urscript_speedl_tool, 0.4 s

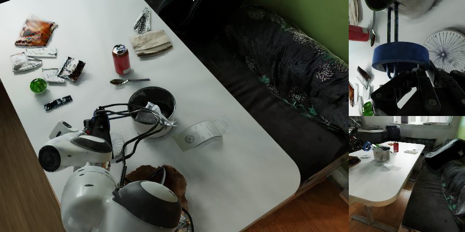R -261 1035 653, 17 72 67, 13 65 -74, 14. Camera 1106, 0 82 58, 100 0 0

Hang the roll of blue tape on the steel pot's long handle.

speedl(in_tool([-0.001, 0.000, -0.001, 0.00, 0.00, 0.00]), a=5)
rq_move(254)
